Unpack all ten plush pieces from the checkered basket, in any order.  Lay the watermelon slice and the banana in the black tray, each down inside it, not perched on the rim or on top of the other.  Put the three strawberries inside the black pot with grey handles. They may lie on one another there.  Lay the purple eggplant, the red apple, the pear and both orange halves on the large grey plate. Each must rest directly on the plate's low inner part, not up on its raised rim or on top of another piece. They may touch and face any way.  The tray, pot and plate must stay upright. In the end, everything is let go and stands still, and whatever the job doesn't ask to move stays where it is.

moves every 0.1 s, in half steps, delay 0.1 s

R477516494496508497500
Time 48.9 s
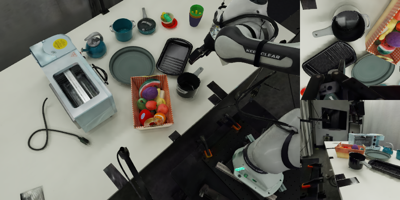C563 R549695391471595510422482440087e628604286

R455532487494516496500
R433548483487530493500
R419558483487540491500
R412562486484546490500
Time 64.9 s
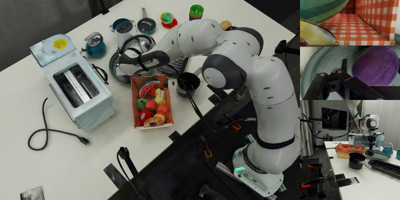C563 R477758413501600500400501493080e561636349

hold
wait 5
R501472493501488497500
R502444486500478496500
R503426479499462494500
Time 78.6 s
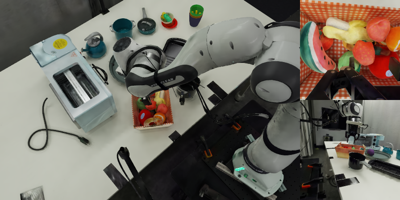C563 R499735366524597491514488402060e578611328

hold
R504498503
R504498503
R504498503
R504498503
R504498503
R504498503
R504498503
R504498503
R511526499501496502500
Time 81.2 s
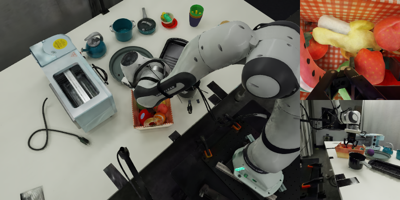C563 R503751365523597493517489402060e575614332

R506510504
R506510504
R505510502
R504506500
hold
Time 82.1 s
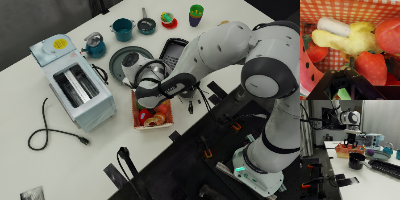C563 R503752365523597493516489402060e575614332

hold
R501498502500500500460
R500498500500500500460
R500498500500500500460
R500498500500500500460
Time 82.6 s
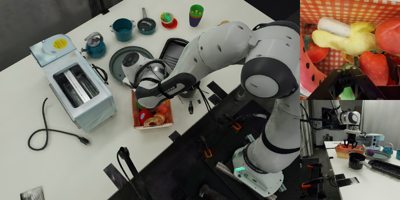C563 R503752365523597493516489402039e575614332

R500498500500500500461
R500498500500500500461
R500498500500500500461
hold
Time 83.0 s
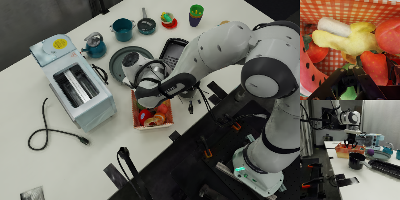C563 R503752365523597493516490402039e576613331

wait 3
R511460512
R523420527
R545392544501500497490
R567376556
R580396556496502497490
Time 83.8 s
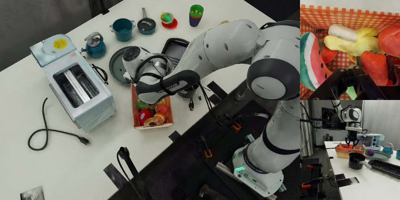C563 R507742372523597496516493401039e580611328

R585420549495502498490
R585446540492502497490
R590468531492500497490
R591480528492500497490
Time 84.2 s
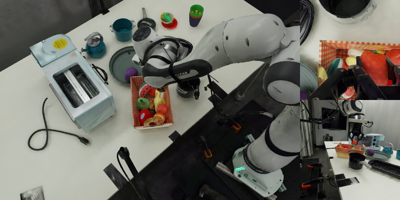C563 R518731382524597497514494401039e587607324

R590484526492500497490
R591492525492500497490
R593496524493500499490
R591502524493500499490
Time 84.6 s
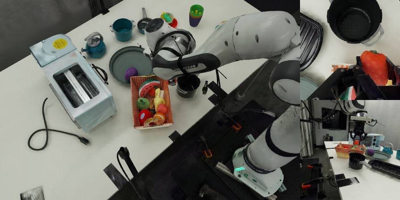C563 R530730389526597496513493401039e590605322

R568502515
R556506512
R544508511
R539510511
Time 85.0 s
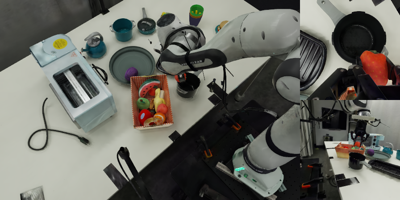C563 R540731392526596494511491401039e593605322

R538510512
R534508510
R530506510
R527504509
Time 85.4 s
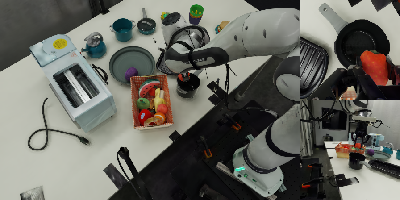C563 R543733394526596493511490401039e593604322

R527504509
R527504509
R524504508
R521502505
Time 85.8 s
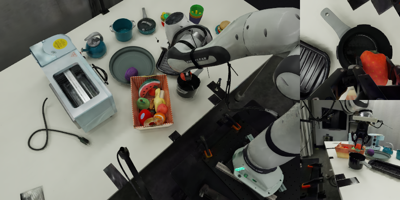C563 R546733395526596493511490401039e594604323

R514500502
R512500501
R511500499
R511500499
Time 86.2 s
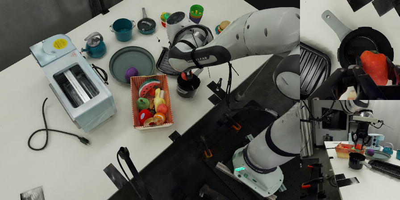C563 R547733396526596493512490401038e594604322

R509500500
R506498499
hold
hold
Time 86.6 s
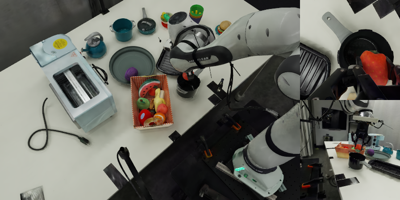C563 R548733396525596494513490401038e595604322

hold
hold
hold
hold
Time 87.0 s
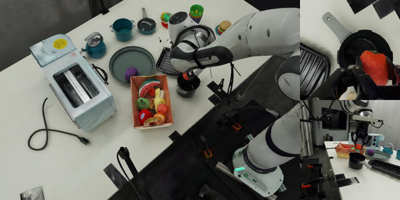C563 R548733395525597494513490401038e595604321

hold
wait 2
R506530499500504496490
R513560498499506494490
R511558499499506494490
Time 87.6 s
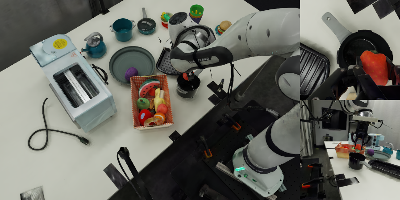C563 R549736395527596494513490401038e594605323

R511572499498506492490
R510570502498508492490
R511568504499508494490
R507554505500508496490
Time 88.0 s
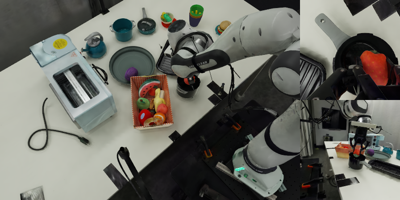C563 R551744394529595492511489401038e592606327

R510548506500506496490
R510540506
R510538506
R510536506
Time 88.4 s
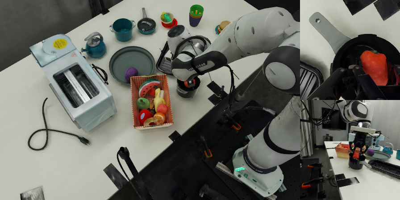C563 R552748394530595492510488401038e591608330

R509534504
R507532505
R507530505
R507530505
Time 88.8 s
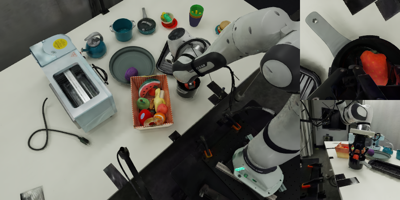C563 R552752393530595492510488401038e590608332

R508526507
R505520506
R505516506
R504512507
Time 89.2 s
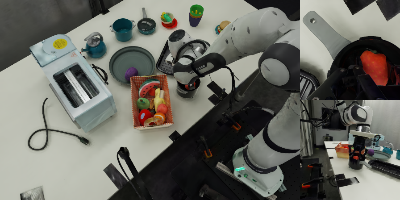C563 R553753393530595492510488401038e590609333

R504512507
R504512507
R503512505
R500508504
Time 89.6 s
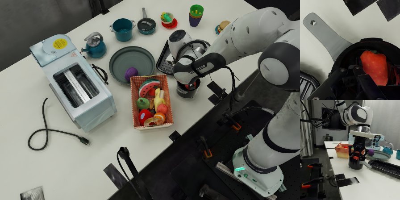C563 R554754394530595492509489401038e590609333

R496504502
R495500503
R495498503
R495498503
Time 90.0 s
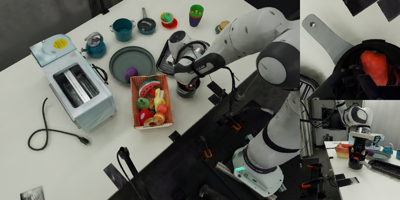C563 R554755394531595492508489401038e589610334

hold
hold
hold
hold
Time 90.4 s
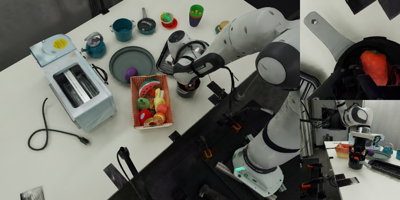C563 R553755394530595492508489401038e589610334

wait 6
R504498498498500501514
R502498499500500500513
R502498499500500500513
R502498499500500500507
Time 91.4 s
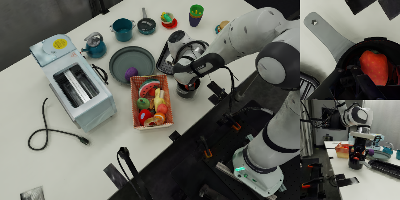C563 R553755394531595492508489401045e589610334

R502498499500500500506
R502498499500500500506
R502498499500500500506
R502498499500500500506
R502498499500500500506
R502498499500500500506
R502498499500500500506
R492470502500500500506
R482444505500500500506
R467420506500500500506
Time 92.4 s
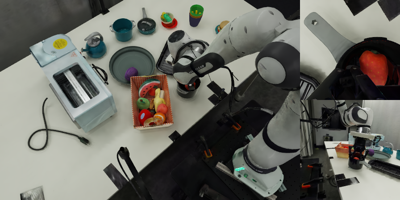C563 R553754395532594492508489401045e589609333

R454404503499500503506
R437404491499502507505
R429410484500506509505
R419428474504516516506
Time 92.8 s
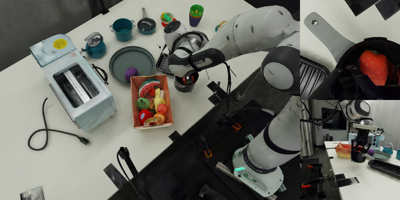C563 R546739396531595493506490401045e591607328

R411442467506528521505
R406460456508538525505
R406472451509542527505
R402484449508546529500
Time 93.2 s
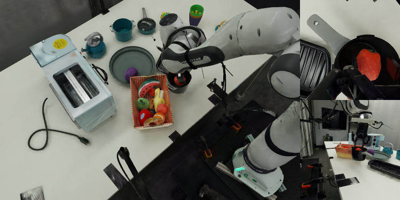C563 R533733392520598492490494401051e591605324

R403494446509546531500
R407502444507548532500
R410504442506548530500
R410506442505548531500
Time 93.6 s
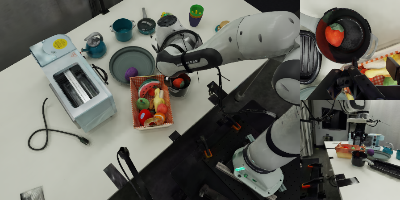C563 R521733386507599492471494404051e591605321

R410506442505548531500
R438504457503536523500
R444504461502532521500
R450502467501532520500
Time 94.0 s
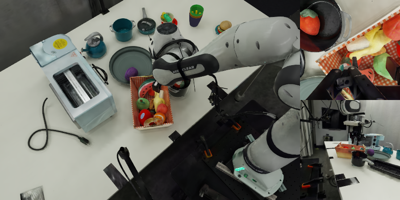C563 R510734379494600493455491411051e591604319

R448502468501532520500
R461502473501524515500
R467504474502516513500
R469504480501512511500
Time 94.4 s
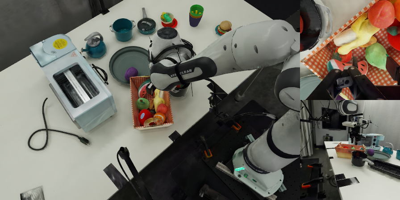C563 R504734376487599493446487417051e590604319

R469504480500510509500
R470504481500510509500
R471506483502508508500
R472508485502508508500
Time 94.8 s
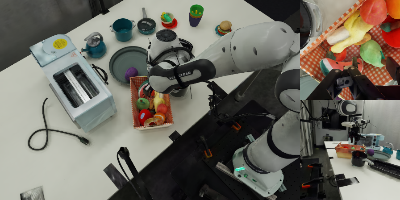C563 R501733374486599494444487418051e590604318

R472510485501508506500
R472512485499508507500
R476512488499508507500
R478512493499506507500
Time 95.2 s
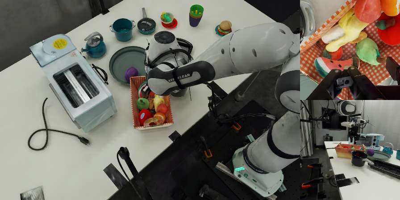C563 R499733373485599494443486419051e589604318

R482510496501506506500
R484510495501506506500
R484510495500504504500
R484510495500504504500
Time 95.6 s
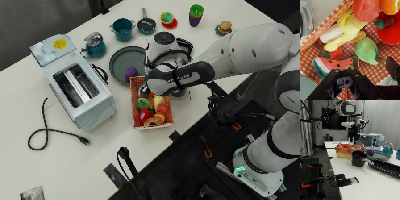C563 R498734372484599494442486419051e589605318

R488510495
R492506497
R497504499
hold
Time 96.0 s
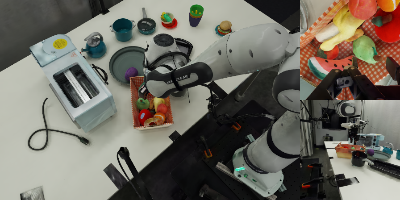C563 R497735372482598494442485420051e588605319

hold
hold
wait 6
R496526497500500500524
R491556496499498503524
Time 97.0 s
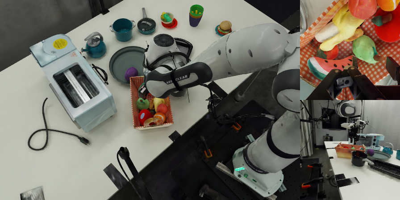C563 R497735372482598494442485420053e587605320

R489560496498498501521
R484574495498498501511
R481576498
R479574499
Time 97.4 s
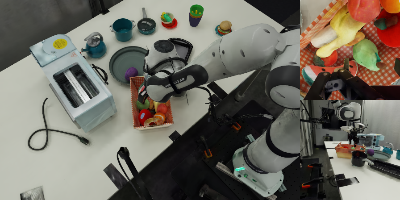C563 R496744371481598494441484421075e584607323

R485556501
R484548504
R486538507
R484534508
